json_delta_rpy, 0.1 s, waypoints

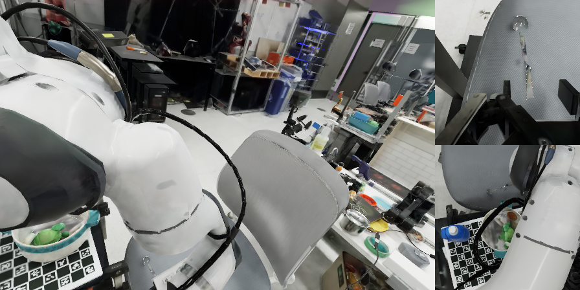R 488 -98 -62, -12 69 -72, 99 16 0, 58. Camera 312 -400 657, 54 69 -49, 84 -50 22

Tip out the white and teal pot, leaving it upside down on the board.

{"arm": {"position": {"x": -3.8, "y": 3.8, "z": 76.5}, "rotation": {"roll": 2.3, "pitch": 2.4, "yaw": 5.7}, "grip": 0.65}}
